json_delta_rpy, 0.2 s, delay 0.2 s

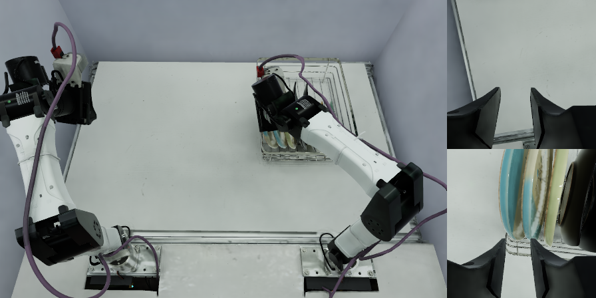R 348 -108 222, 69 3 -73, 16 -98 11, 29. L 307 379 305, 68 -11 -72, -16 -99 0, 36. Camera -164 16 962, 49 1 -87, 1 -100 0

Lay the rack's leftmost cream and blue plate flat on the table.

{"right": {"position": {"x": 3.9, "y": 5.6, "z": -0.1}, "rotation": {"roll": 0.1, "pitch": -0.1, "yaw": -0.7}, "grip": 0.32}, "left": {"position": {"x": -0.1, "y": 0.3, "z": -0.4}}}
